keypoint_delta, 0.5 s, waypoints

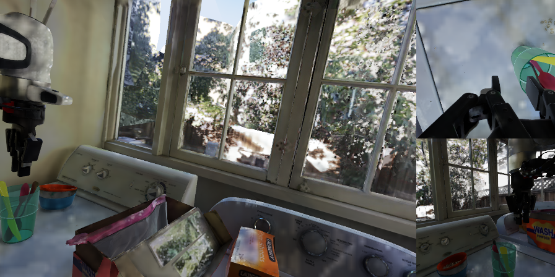R -430 198 488, -2 100 2, -86 -3 50, 37. Camera 429, 2 10 99, 99 -16 0

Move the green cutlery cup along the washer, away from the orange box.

R498500511501499504502498506
